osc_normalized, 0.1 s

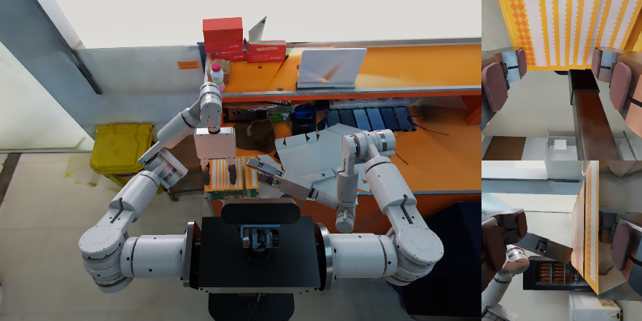R 430 10 159, 42 91 0, 0 0 -100, 101. L 375 142 145, -31 0 -95, -1 -100 0, 102. Camera -125 28 1280, 47 2 -88, 0 -100 -2

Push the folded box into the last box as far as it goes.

[-0.002, 0.002, -0.013, 0.000, 0.000, 0.000, -0.99, 0.000, 0.000, 0.000, 0.000, 0.000, 0.000, -1.00]
